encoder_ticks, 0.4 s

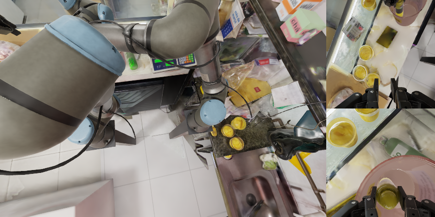R joints -30 -125 -74 -73 76 -257, 524 204 129, 20 -17 -96, -68 -73 -1, 42. L joints -38 -72 -105 277 75 -246, 410 494 353, 31 -6 -95, -86 -44 -26, 25. Camera -116 4 751, 29 -12 -95, -15 -99 8
1706,630,1207,1214,2915,-878,42,1613,1231,850,5204,2897,-745,25

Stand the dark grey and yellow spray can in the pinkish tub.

1706,630,1207,1215,2915,-877,54,1613,1231,850,5204,2897,-745,65
